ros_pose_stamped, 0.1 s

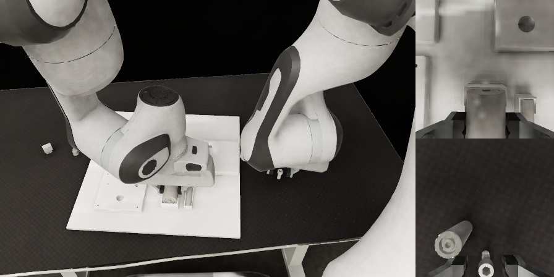R 417 -217 28, 0 0 -100, -26 -97 0, 32. L 376 48 35, 1 0 -100, -13 -99 0, 32. Camera -122 3 726, 69 -5 -73, -7 -100 0
right_pose: {position: {x: 0.4172, y: -0.2169, z: 0.0279}, orientation: {x: -0.991, y: 0.131, z: -0.002, w: 0.000}}
right_gripper: {position: 0.0324}
left_pose: {position: {x: 0.3765, y: 0.0483, z: 0.0350}, orientation: {x: 0.998, y: -0.066, z: 0.005, w: 0.002}}
left_gripper: {position: 0.0323}

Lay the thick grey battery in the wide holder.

right_pose: {position: {x: 0.4155, y: -0.2178, z: 0.0308}, orientation: {x: -0.991, y: 0.131, z: -0.002, w: 0.000}}
right_gripper: {position: 0.0000}
left_pose: {position: {x: 0.3765, y: 0.0493, z: 0.0384}, orientation: {x: 0.998, y: -0.065, z: 0.005, w: 0.002}}
left_gripper: {position: 0.0436}
